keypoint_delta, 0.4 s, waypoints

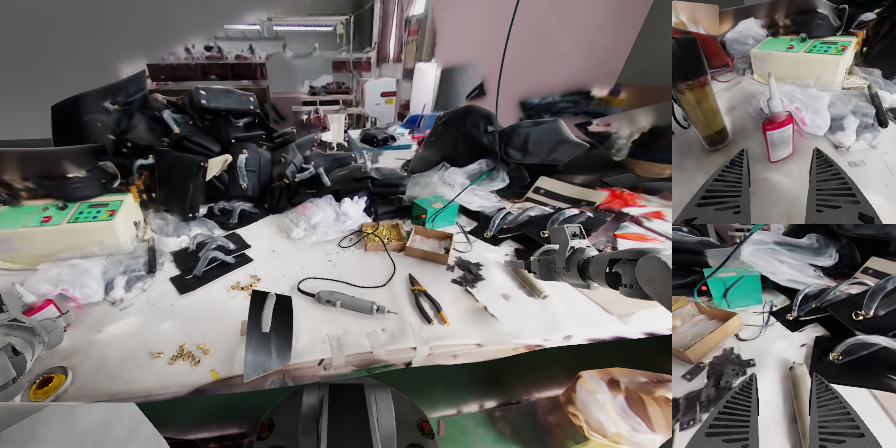R 536 509 617, 5 60 80, 100 -3 -3, 69. L -660 500 401, -61 49 62, 73 4 68, 84. Base. Camera 581, 0 51 86, 100 1 0

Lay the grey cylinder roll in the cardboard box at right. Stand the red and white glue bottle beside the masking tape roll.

R545509464477496494489501508 L502507521474482501486488478 B500500500
